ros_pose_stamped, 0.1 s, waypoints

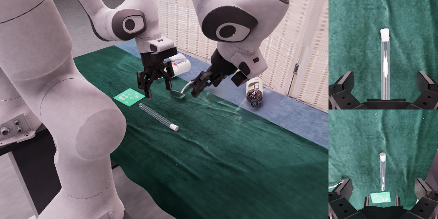R 399 -241 225, -1 47 -88, -100 -1 0, 85. L 401 -38 119, 0 -26 -97, -100 0 0, 85. Camera -159 -675 639, 55 60 -57, 74 -68 0
right_pose: {position: {x: 0.3989, y: -0.2414, z: 0.2251}, orientation: {x: -0.688, y: 0.684, z: 0.173, w: 0.168}}
right_gripper: {position: 0.0846}
left_pose: {position: {x: 0.4012, y: -0.0385, z: 0.1193}, orientation: {x: 0.699, y: -0.702, z: 0.092, w: 0.094}}
left_gripper: {position: 0.0849}

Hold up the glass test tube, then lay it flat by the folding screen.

right_pose: {position: {x: 0.3988, y: -0.2412, z: 0.2250}, orientation: {x: -0.686, y: 0.685, z: 0.172, w: 0.173}}
right_gripper: {position: 0.0849}
left_pose: {position: {x: 0.3992, y: -0.0288, z: 0.1555}, orientation: {x: 0.699, y: -0.703, z: 0.092, w: 0.094}}
